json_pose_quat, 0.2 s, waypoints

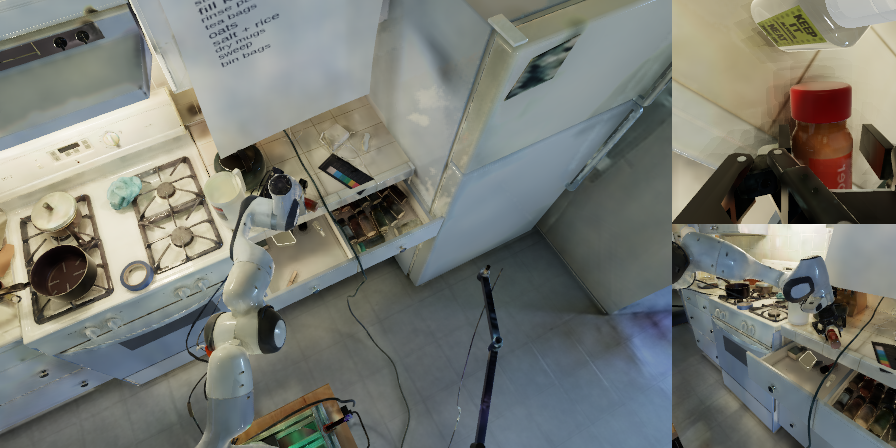R 752 -481 26, 31 -24 -92, 55 -74 39, 56. Camera -61 -250 1436, 42 -20 -89, -43 -90 0
{"arm": {"position": [0.752, -0.481, 0.026], "rotation": [0.170, 0.926, 0.319, 0.111], "gripper": 0.056}}

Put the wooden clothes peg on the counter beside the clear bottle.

{"arm": {"position": [0.751, -0.479, 0.029], "rotation": [0.165, 0.927, 0.318, 0.114]}}
